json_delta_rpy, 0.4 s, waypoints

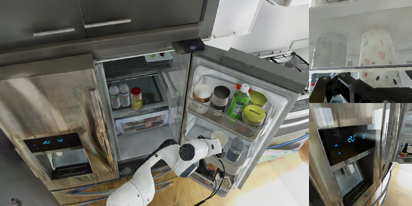R 358 -395 182, 41 -65 -64, 84 54 -1, 88. Camera -257 52 1235, 67 -13 -73, -20 -98 0

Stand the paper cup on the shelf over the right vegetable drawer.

{"arm": {"position": {"x": 14.6, "y": -17.2, "z": -0.7}, "rotation": {"roll": 0.4, "pitch": -0.4, "yaw": 0.4}}}
